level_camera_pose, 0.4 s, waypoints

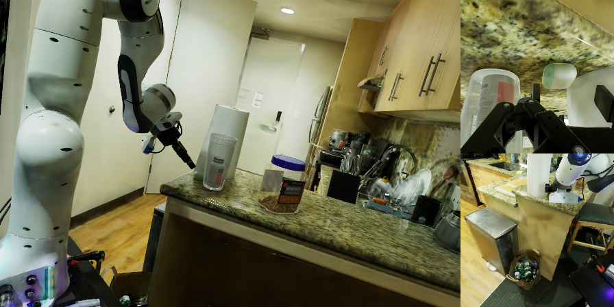R -85 293 1146, 70 67 25, -32 -3 95, 62. Camera 344, 4 19 98, 97 -22 0
R479573536570567525468497595062

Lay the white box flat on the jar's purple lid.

R490582539571567521471500596061
